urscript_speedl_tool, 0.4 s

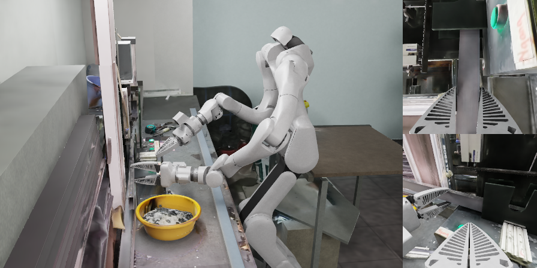R -192 729 1728, -74 50 -45, -52 0 85, 0. L -277 742 1568, -99 1 11, 0 100 -4, 50. Camera 871, 0 34 94, 100 0 0

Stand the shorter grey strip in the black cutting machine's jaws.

speedl(in_tool([0.000, -0.001, 0.000, 0.00, 0.00, 0.00]), a=5) # right
rq_move(255) # right
speedl(in_tool([0.000, 0.001, 0.002, 0.00, 0.00, 0.00]), a=5) # left
rq_move(235) # left
